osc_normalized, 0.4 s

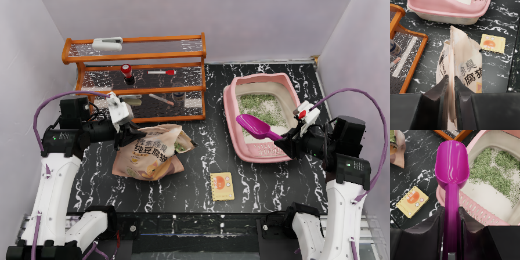R 209 -239 247, 66 63 -41, 69 -73 -1, 20. L 219 170 274, 34 -88 -34, -94 -34 -7, 7. Camera -166 10 934, 51 1 -86, 0 -100 -1

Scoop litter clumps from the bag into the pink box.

[-0.004, 0.003, 0.006, 0.000, 0.000, 0.000, 1.00, 0.037, -0.016, 0.199, -0.038, -0.247, -0.037, 1.00]
